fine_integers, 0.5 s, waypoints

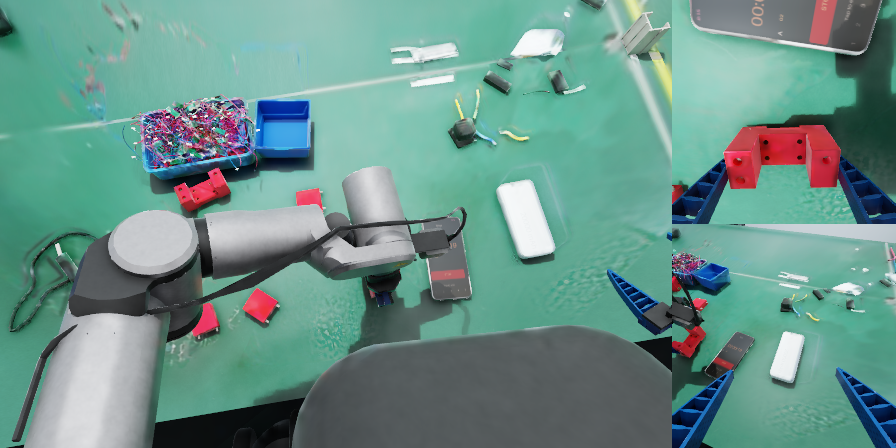R 243 -408 244, 74 33 -58, 40 -92 0, 101. L 309 -60 40, 1 -9 -100, -99 -14 0, 90. Camera 141 25 873, 30 -3 -95, -10 -99 0
24324,-40757,24425,-25838,-5401,-13273,10100,30893,-6048,3999,23289,-20202,1033,9011

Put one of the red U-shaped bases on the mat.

24324,-40757,24425,-25838,-5401,-13273,10100,30895,-5951,4704,23320,-20163,1052,10098
